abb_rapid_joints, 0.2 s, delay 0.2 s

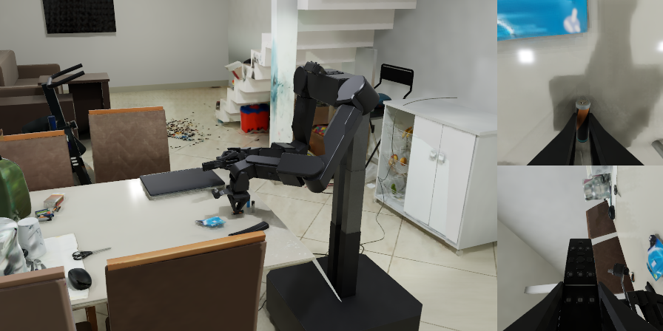R joints -8 2 19 -97 -108 -11 10, 481 -20 176, 84 53 8, -4 22 -98, 35. L joints 46 -23 -66 80 69 51 -71, 466 111 21, 4 -15 -99, 4 -99 15, 12. Camera 994 1682 813, -33 -88 -34, -94 35 0
T_ROB_R: MoveAbsJ [-7.5,2.2,18.7,-97.3,-107.5,-11.2,10.4], vmax, fine, tool0;
T_ROB_R: g_MoveTo 35.0;
T_ROB_L: MoveAbsJ [45.9,-22.6,-66.3,80.4,69.0,51.4,-70.8], vmax, fine, tool0;
T_ROB_L: g_MoveTo 12.2;

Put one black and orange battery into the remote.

T_ROB_R: g_MoveTo 0.0;
T_ROB_L: MoveAbsJ [41.1,-26.3,-53.4,92.6,75.7,52.3,-66.3], vmax, fine, tool0;
T_ROB_L: g_MoveTo 0.0;
